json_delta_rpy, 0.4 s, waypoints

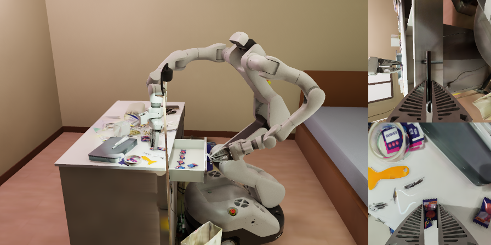R 558 18 123, 9 3 -100, 15 -99 -2, 31. L 250 159 62, 84 -39 -37, -34 16 -93, 9. Camera 985 1683 896, -33 -88 -34, -94 35 0

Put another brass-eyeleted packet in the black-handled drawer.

{"right": {"position": {"x": -1.8, "y": 1.0, "z": -0.3}, "rotation": {"roll": 0.1, "pitch": 0.1, "yaw": 0.2}, "grip": 0.23}, "left": {"position": {"x": 0.2, "y": -0.1, "z": 0.0}, "rotation": {"roll": -0.1, "pitch": 0.0, "yaw": -0.1}, "grip": 0.05}}
